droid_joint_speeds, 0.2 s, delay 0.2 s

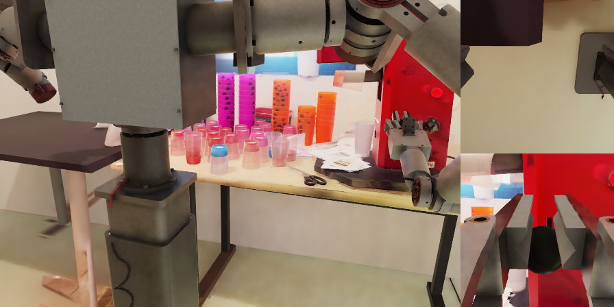R joints 56 -54 -88 -85 49 -52 -4, 394 -537 253, 97 7 25, 7 -100 1, 15. L joints 36 47 -64 -114 -80 130 -69, 308 471 184, -3 1 -100, 0 -100 -1, 82. Camera -682 -428 456, 89 33 -30, 34 -94 -1

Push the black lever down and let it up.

[0.10, -0.05, -0.10, 0.22, -0.10, -0.13, 0.08, 0.83, 0.00, 0.00, 0.00, 0.00, 0.00, 0.00, 0.00, 0.01]
